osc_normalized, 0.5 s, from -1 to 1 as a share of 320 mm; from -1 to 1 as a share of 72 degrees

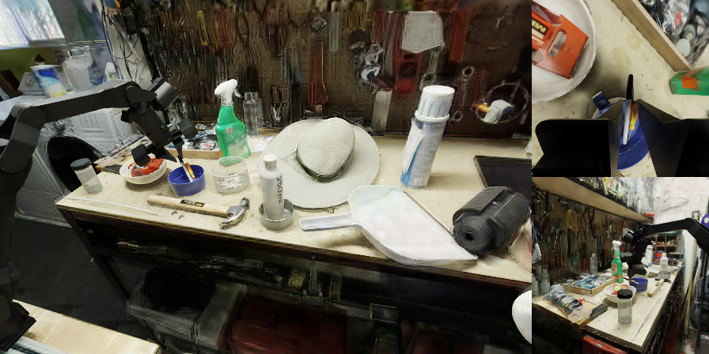R 480 -145 82, 38 -5 -92, 63 -72 30, 16. Camera -101 -617 452, 79 26 -56, 27 -96 -8

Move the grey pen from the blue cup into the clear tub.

[0.025, 0.001, -0.052, -0.001, -0.005, -0.002, 0.71]
